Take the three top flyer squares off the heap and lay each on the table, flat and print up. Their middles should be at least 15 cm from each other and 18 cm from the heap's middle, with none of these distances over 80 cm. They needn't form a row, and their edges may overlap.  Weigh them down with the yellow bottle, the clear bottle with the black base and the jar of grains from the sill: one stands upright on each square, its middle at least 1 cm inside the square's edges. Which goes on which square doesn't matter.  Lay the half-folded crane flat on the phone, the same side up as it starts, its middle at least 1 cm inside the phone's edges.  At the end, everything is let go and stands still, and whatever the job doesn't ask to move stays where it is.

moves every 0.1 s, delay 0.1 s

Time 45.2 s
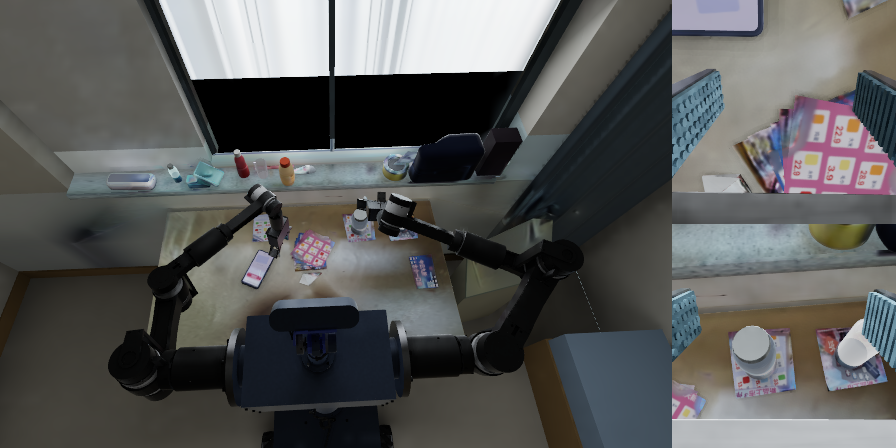C561 R538774428503569572600501496083 L447834406495600508533494594072

L530507467497477497500
L530509466498483498500
L533512464498490498500
L529512468498493498500
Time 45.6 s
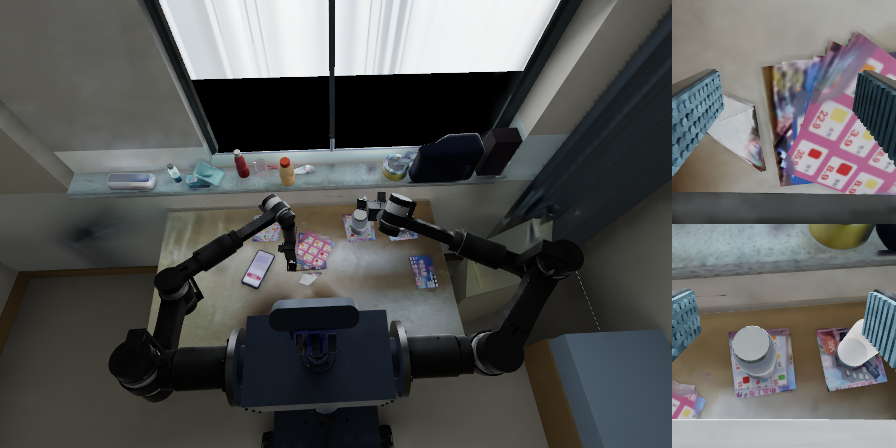C561 R538774428503569572600501496083 L461837392498600502503498600072

L524511474499494499500
L519509480499495500500
L515507484499496499500
L507503492
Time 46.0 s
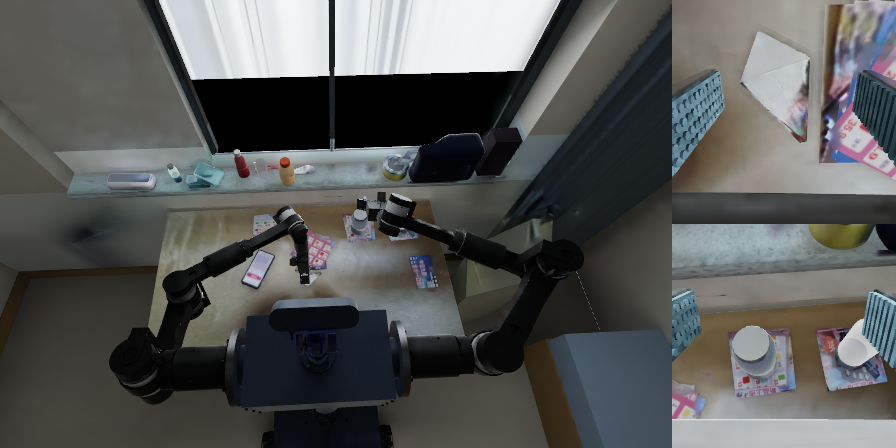C561 R538774428503569572600501496083 L471841382500600501494499600072

L502501498
hold
hold
L500508499500502500491
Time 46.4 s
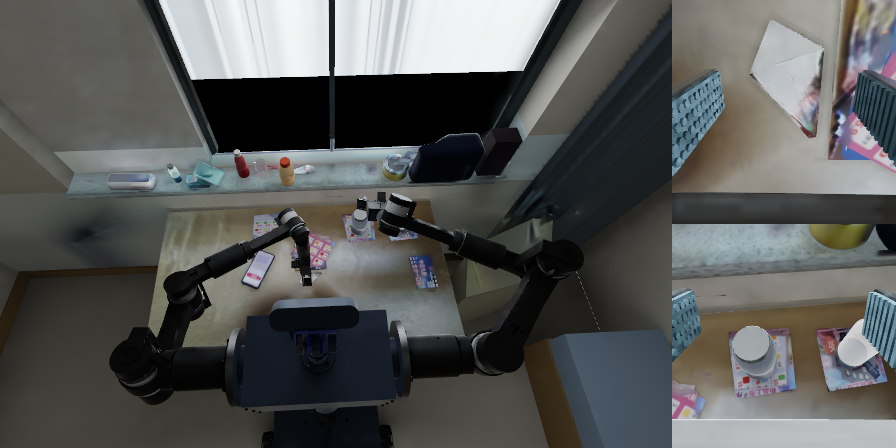C561 R538774428503569572600501496083 L472842381500600500493500600072

L501516499500503500491
L501517498500502500492
L501515498
L501513499
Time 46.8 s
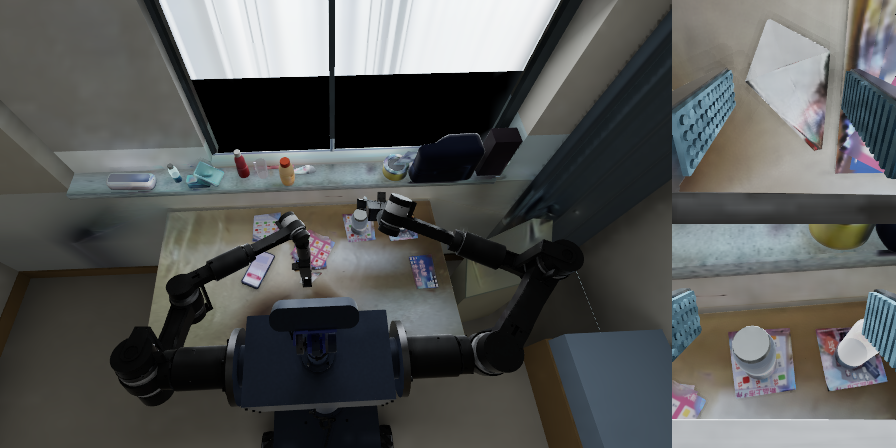C561 R538774428503569572600501496083 L472848381500600500495500600061

L501511500
L500507500
L500505499
L500503499
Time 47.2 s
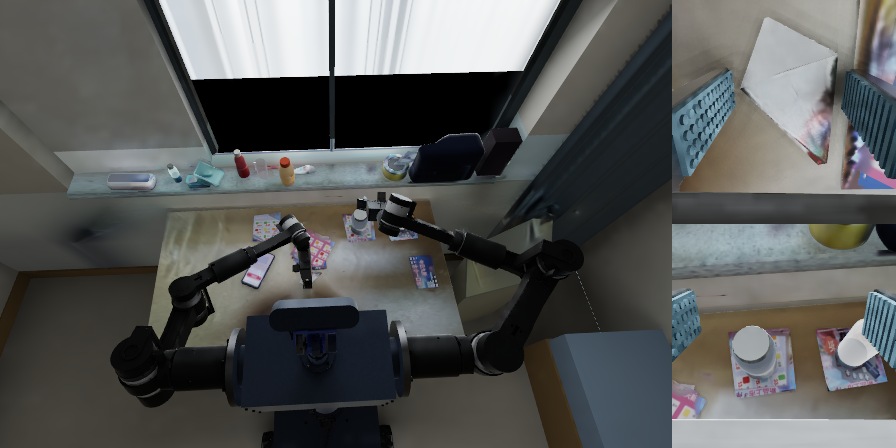C561 R538774428503569572600501496083 L473852381500600500495500600061

hold
hold
hold
hold
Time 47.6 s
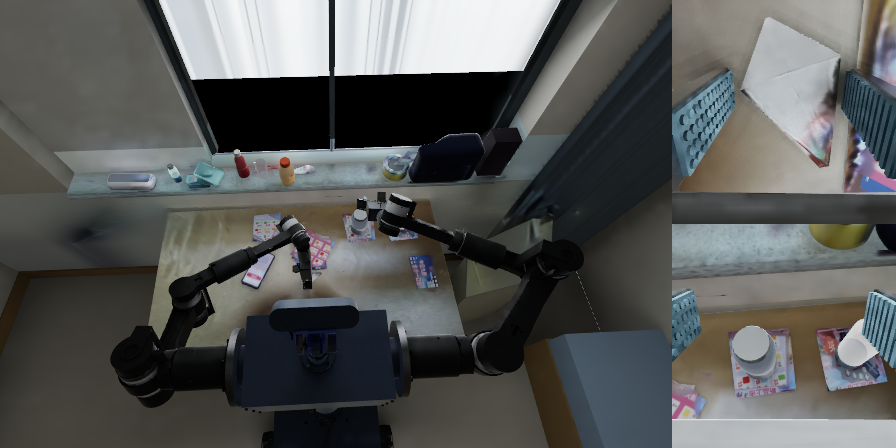C561 R538774428503569572600501496083 L473852380500600500495500600061

hold
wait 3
L501500500500500500489
L500500500500500500489
L500500500500500500491
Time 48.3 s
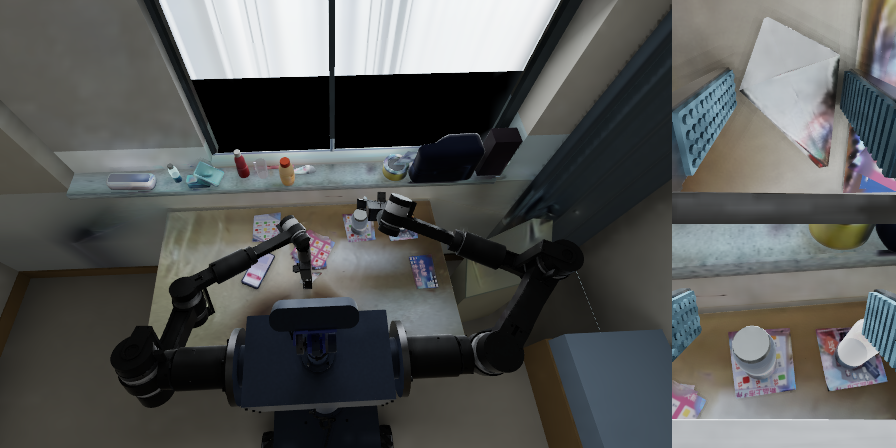C561 R538774428503569572600501496083 L473852381500600501495499600056

hold
hold
hold
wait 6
L494487502
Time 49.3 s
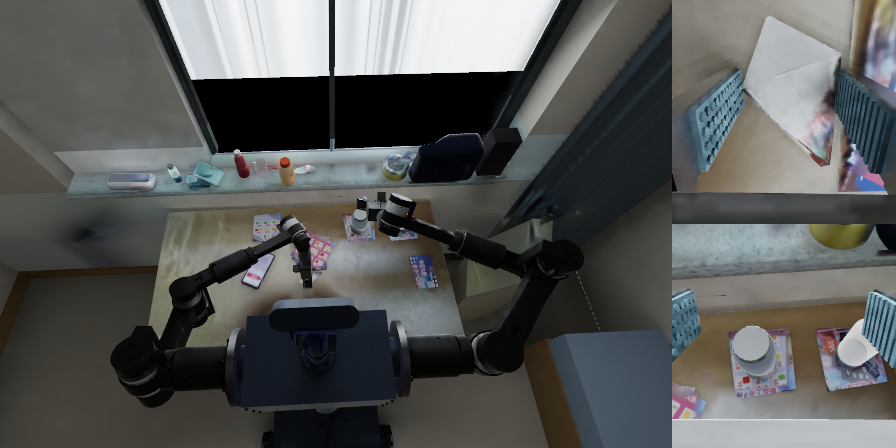C561 R538774428503569572600501496083 L473852381500600501495499600052

L488475503
L472472507
L461475509
L451487512
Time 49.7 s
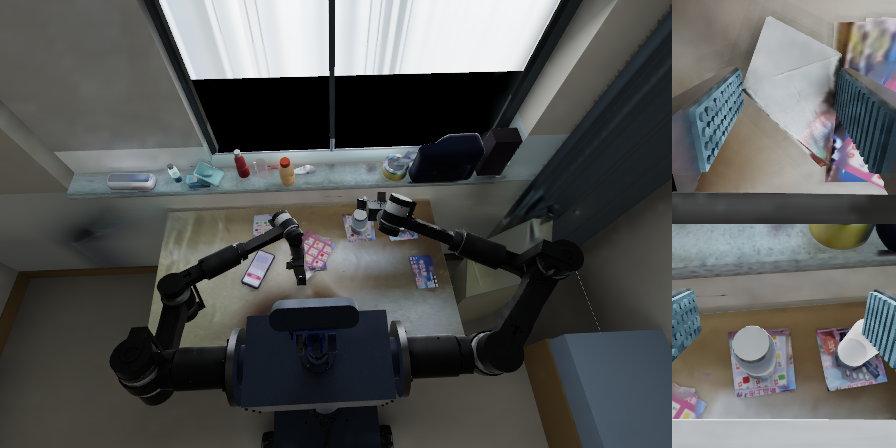C561 R538774428503569572600501496083 L467845381501600500496500600052

L448496512
L445500512
L446500511
L451501510
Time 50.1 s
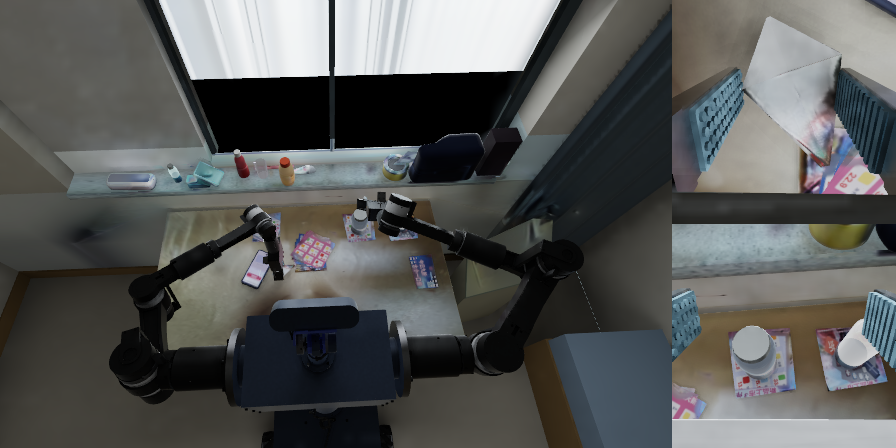C561 R538774428503569572600501496083 L443841385500600500496500600052

L455502510
L463507508
L469513506
L478515504
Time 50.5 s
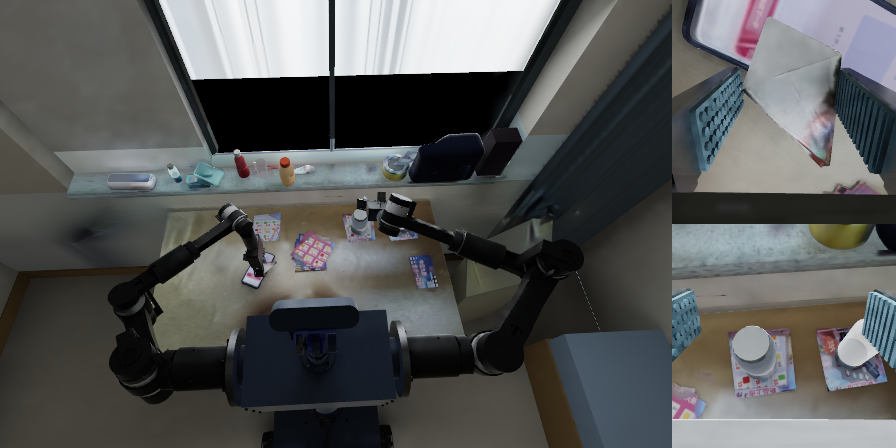C561 R538774428503569572600501496083 L426843389500600501495499600052

L485515503
L490512502
L493509502
L497504501
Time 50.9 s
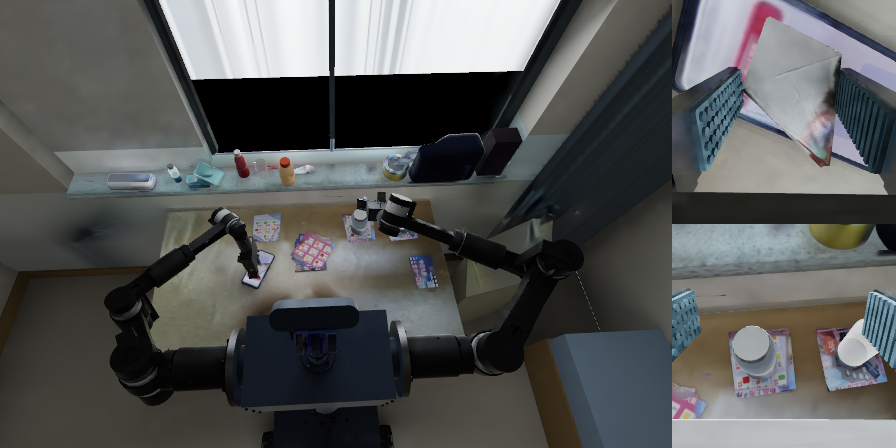C561 R538774428503569572600501496083 L420848389501600500495500600052

hold
hold
hold
hold
L500500500500500500520
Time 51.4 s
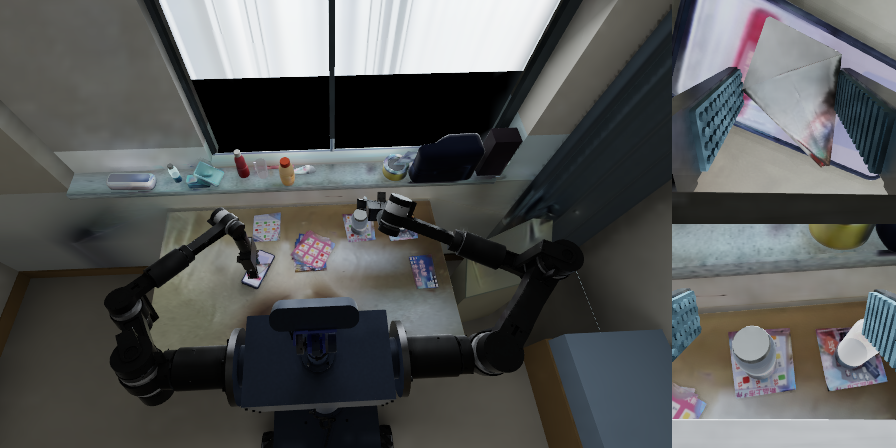C561 R538774428503569572600501496083 L419849389500600500495500600052

L500500500500500500520
L500500500500500500517
L500500500500500500506
hold
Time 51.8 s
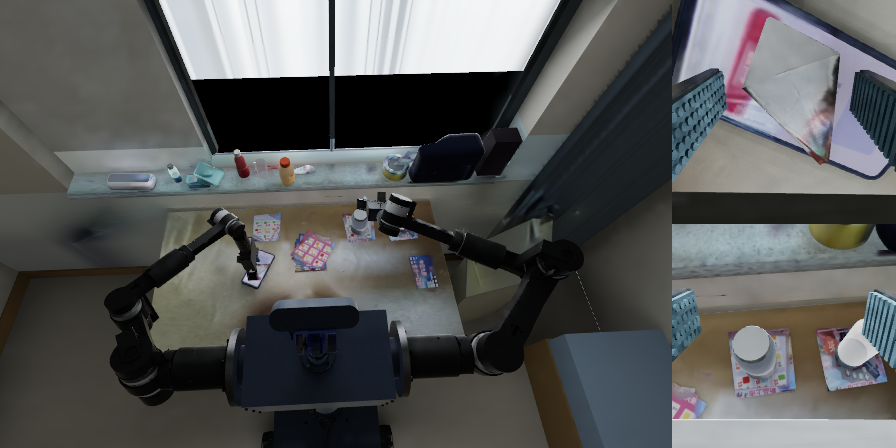C561 R538774428503569572600501496083 L419849389500600500495500600069

hold
L500486500500500500515
L500472500500500500515
L501458505501501501513
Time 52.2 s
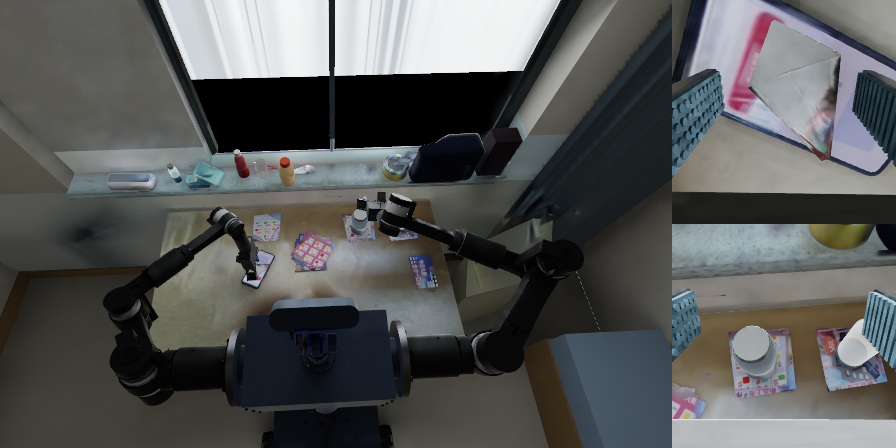C561 R538774428503569572600501496083 L419846389500600500496500600075

L503451508502503502506
L509449521506514506500
L514452532510523510500
L519453536512526512500
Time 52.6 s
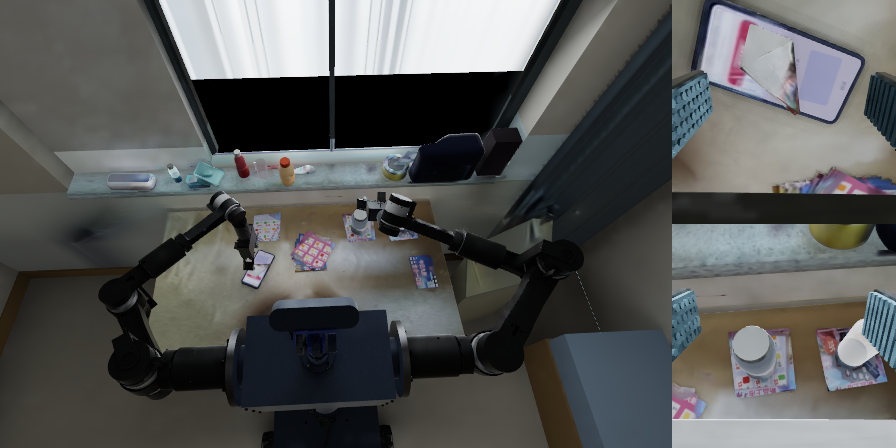C561 R538774428503569572600501496083 L421826395494600506510494599082

L519455537512526512500
L519455538512526511500
L519454538512526512500
L519455537512525512500
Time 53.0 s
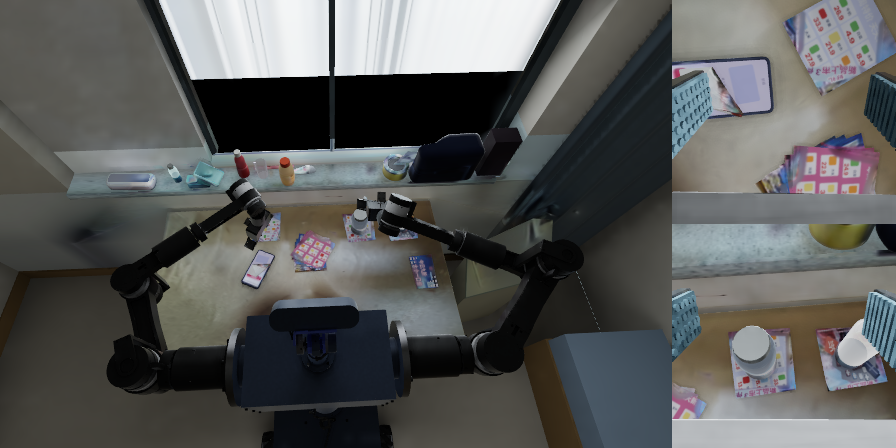C561 R538774428503569572600501496083 L428806412483594528550484585082

L520455538512526511500
L520455539512526511500
L520457539512525511500
L522462540512525511500
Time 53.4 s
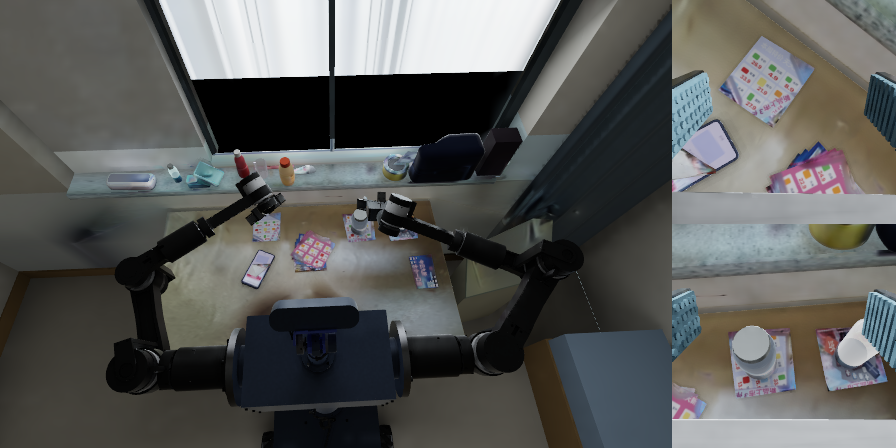C561 R538774428503569572600501496083 L435789426481586548579484559082

L523467540511524511500
L523474539509520509500
L522481536508516507500
L520487530507514506500
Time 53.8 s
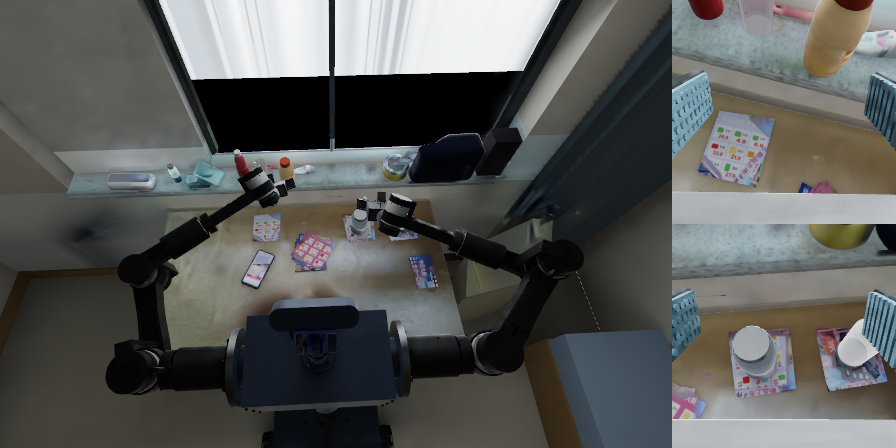C561 R538774428503569572600501496083 L445774446489573568597493523082

L518490526505512505500
L514494520504509504500
L512496515503506503500
L506499508501503501500
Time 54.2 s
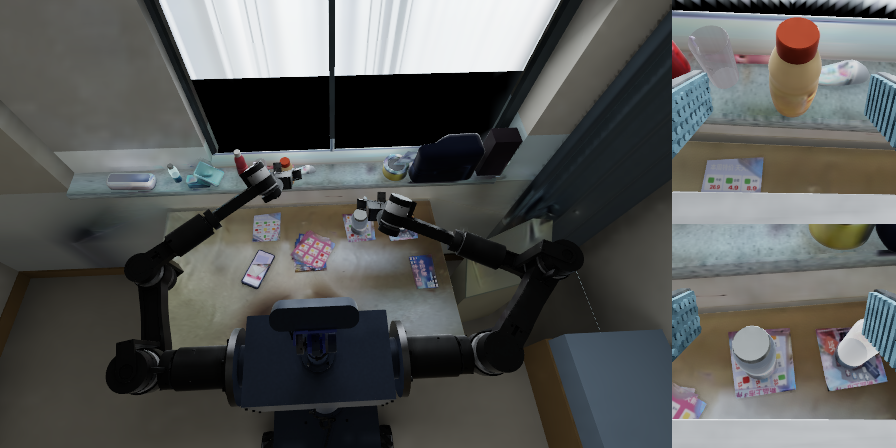C561 R538774428503569572600501496083 L451769457495567574600499507082

L502499502
hold
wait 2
L500506507
L499512514
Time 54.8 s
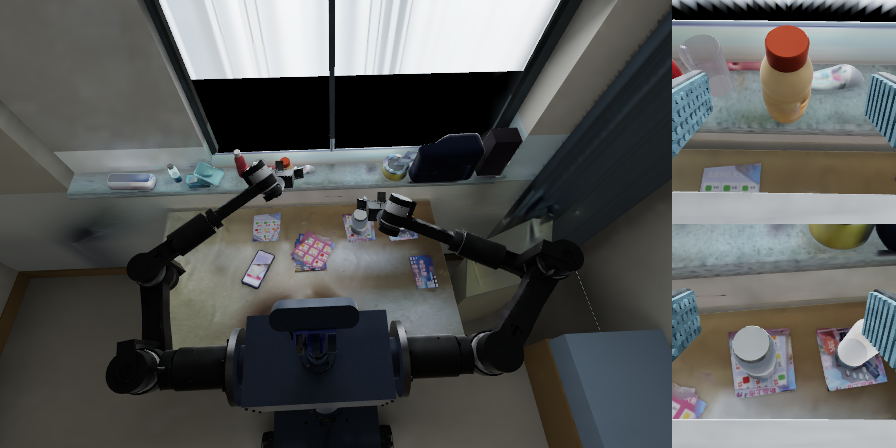C561 R538774428503569572600501496083 L452769458496566575600500505082

L498518519
L500521522
L499522521
L499522520
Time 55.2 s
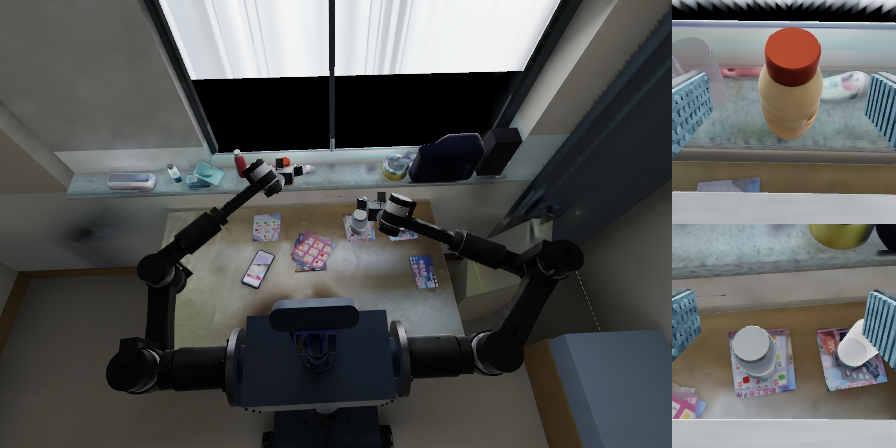C561 R538774428503569572600501496083 L451777467496566575600500505082

L501520517
L502517514
L501515512
L501513509
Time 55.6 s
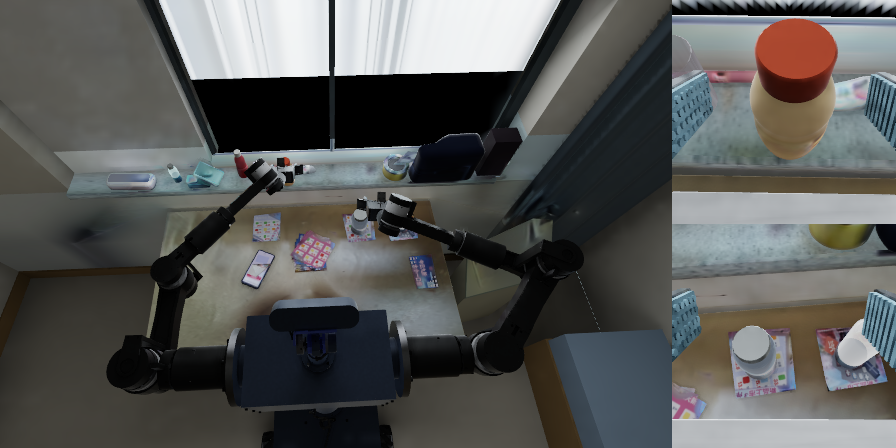C561 R538774428503569572600501496083 L450785474496566575600500505082

L501509507
L501507505
L501504502
hold
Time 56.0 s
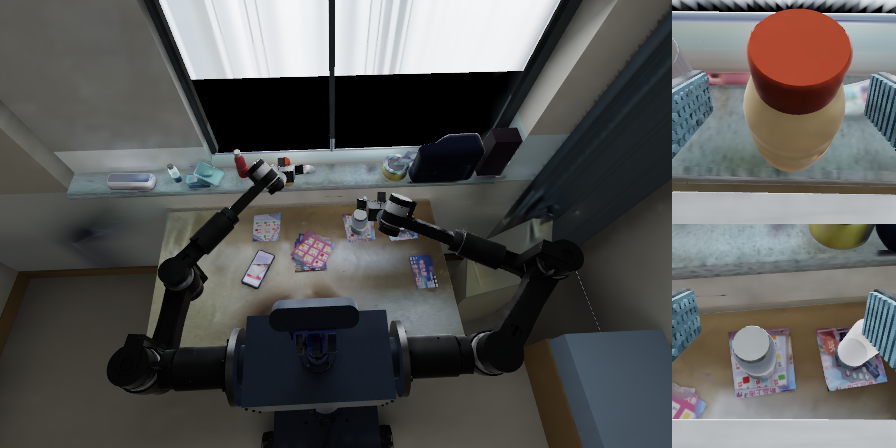C561 R538774428503569572600501496083 L450788477496566575600500505082

hold
hold
hold
L500500500500500500467
L500500500500500500467
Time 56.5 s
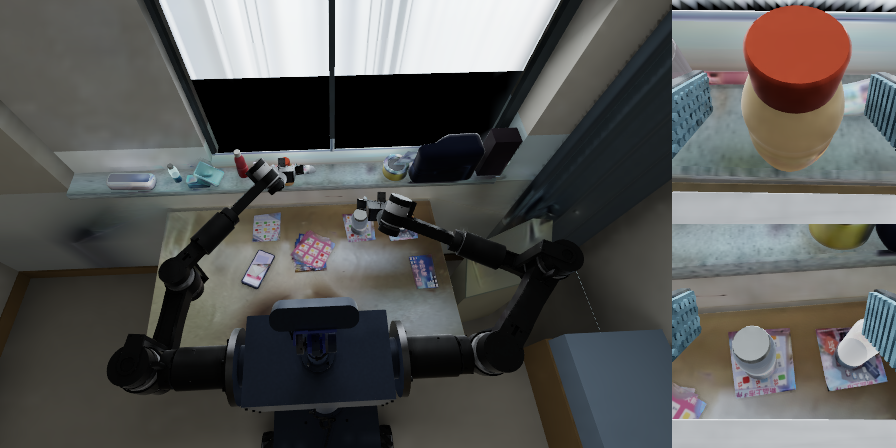C561 R538774428503569572600501496083 L450788477496566575600500505079

L500499500500500500474
L500499500500500500493
L500500500500500500494
L500500500500500500494
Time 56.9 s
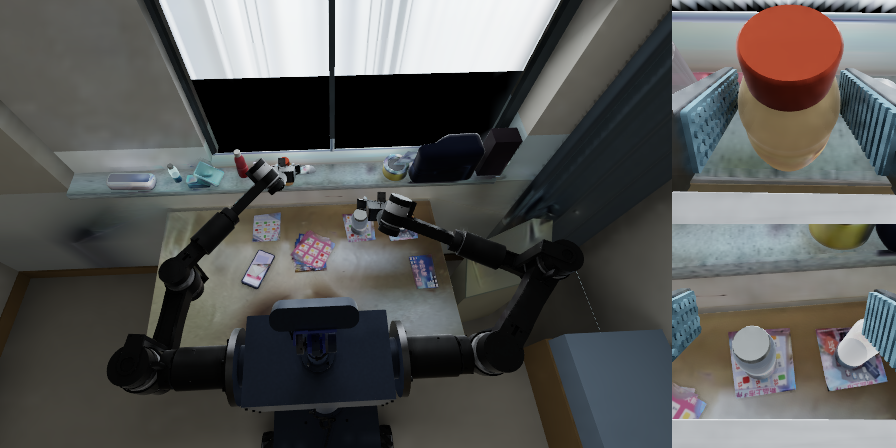C561 R538774428503569572600501496083 L451788477496566575600500505056

L499500500500500500494
L500500500500500500504
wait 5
L500489497
L500478493
L498475480
L496475469500501500500
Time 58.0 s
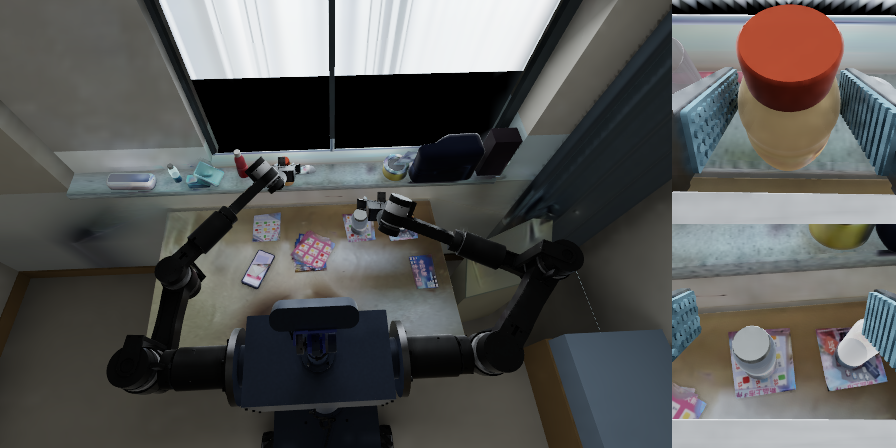C561 R538774428503569572600501496083 L451784473497567574600500505056

L491490457500502501500
L488503447501503500500
L480520453501503500500
L473532460500503501500
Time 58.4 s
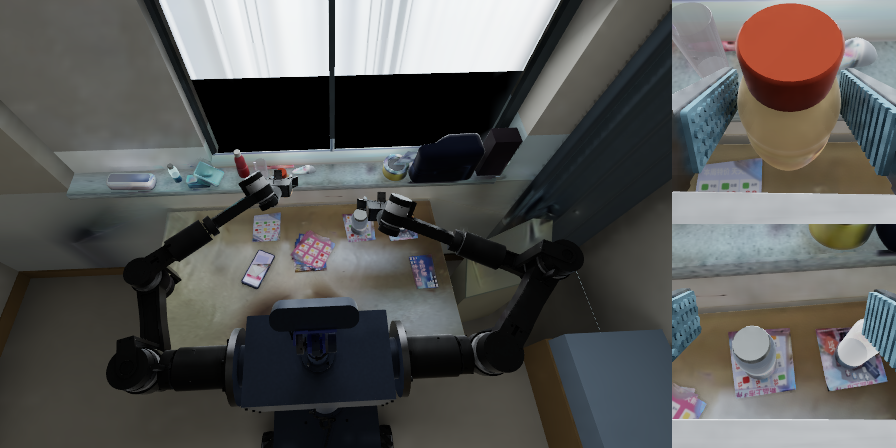C561 R538774428503569572600501496083 L449781454500566575600500501056

L470542476
L465549492500502500500
L466549497
L467546498499502500500
